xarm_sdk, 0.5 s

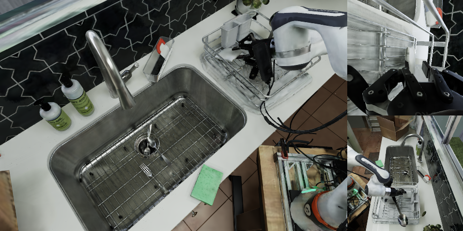R 301 -585 341, 66 -41 -63, 45 -45 77, 36. Camera 514 107 1043, 4 -47 -88, -100 -7 -1
arm.set_servo_cartesian([301.3, -585.2, 340.6, 129.5, -6.3, 52.6])
arm.set_gripper_position(348)

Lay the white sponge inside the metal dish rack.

arm.set_servo_cartesian([295.2, -578.8, 347.8, 129.6, -6.5, 52.6])
arm.set_gripper_position(350)
